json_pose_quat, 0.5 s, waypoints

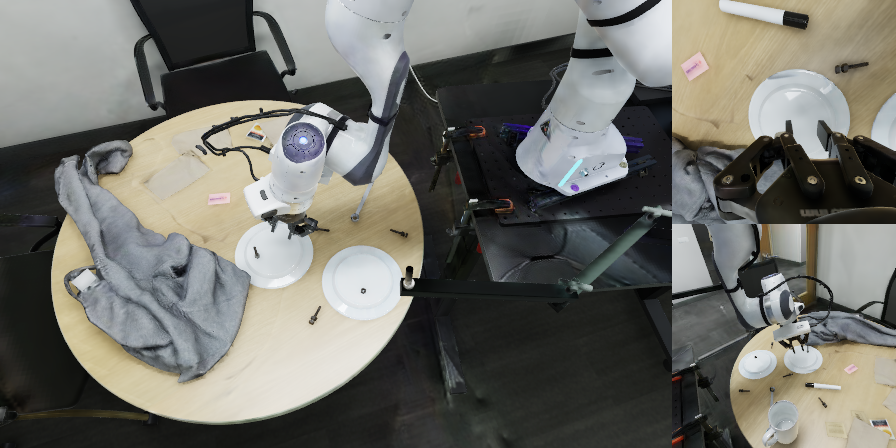R 583 0 85, 18 -15 -97, -85 47 -23, 37. Camera 546 524 925, -9 -53 -85, -99 16 0
{"arm": {"position": [0.583, 0.000, 0.085], "rotation": [0.041, -0.502, 0.857, -0.112], "gripper": 0.037}}

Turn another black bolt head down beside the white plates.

{"arm": {"position": [0.536, -0.014, 0.091], "rotation": [0.004, -0.746, 0.631, -0.212], "gripper": 0.036}}
